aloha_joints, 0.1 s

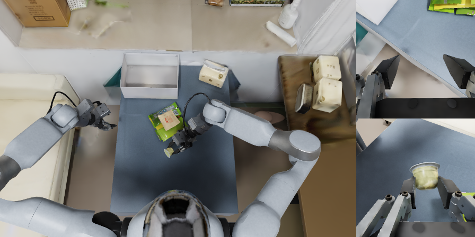R joints 19 50 -73 93 42 0 -62, 342 23 112, -39 62 -68, 85 53 -1, 32. L joints -71 -25 127 -100 -73 21 30, 484 301 133, 29 -41 -86, -81 -59 1, 70. Camera 38 8 1307, 36 -2 -93, 1 -100 2
[-1.236, -0.444, 2.214, -1.752, -1.268, 0.360, 0.519, 0.71, 0.335, 0.867, -1.271, 1.618, 0.729, -0.002, -1.076, 0.33]

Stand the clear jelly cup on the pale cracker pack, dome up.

[-1.236, -0.444, 2.214, -1.752, -1.268, 0.360, 0.519, 0.72, 0.463, 1.020, -1.303, 1.565, 0.609, -0.092, -1.171, 0.22]
